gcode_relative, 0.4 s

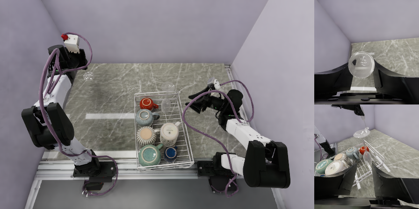R 286 -163 220, 42 91 -3, 89 -42 -17, 47. L 508 401 270, 95 3 -33, -2 -99 -13, 52. Camera -119 10 854, 51 -2 -86, -1 -100 1

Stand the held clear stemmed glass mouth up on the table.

T1 G91 G1 X7.3 Y17.2 Z-2.2 A-0.5 B-2.1 C0.1 S46.1
T2 G91 G1 X-2.3 Y47.0 Z-46.1 A-3.3 B6.2 C12.2 S11.5
